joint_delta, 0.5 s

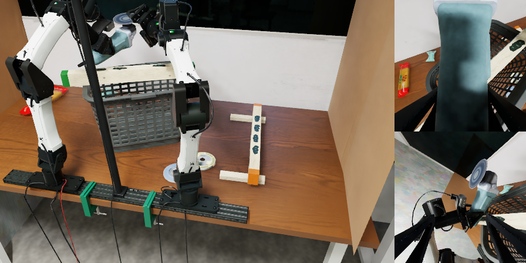R joints 25 78 97 -21 -34 59, 318 -1 525, 51 86 -2, 42 -28 -86, 86. L joints -17 93 125 -82 1 6, 354 145 403, 63 -19 -75, -36 -93 -7, 56. Camera -777 -413 853, 81 14 -56, 18 -98 1

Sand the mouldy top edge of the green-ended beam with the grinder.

R479514500524436469501 L360455432614453374460
